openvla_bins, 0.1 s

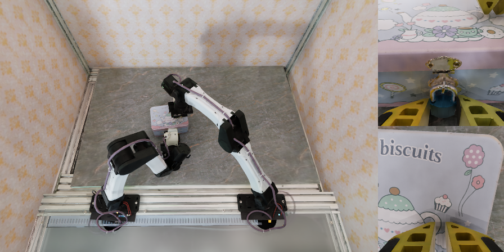R -48 -49 1024, -13 36 92, 97 -14 19, 7. L -85 45 1046, -11 -66 74, 99 -9 6, 23. Camera 955, 0 -49 -87

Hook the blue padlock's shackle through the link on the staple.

128 128 128 128 128 128 16 128 128 128 128 128 128 32
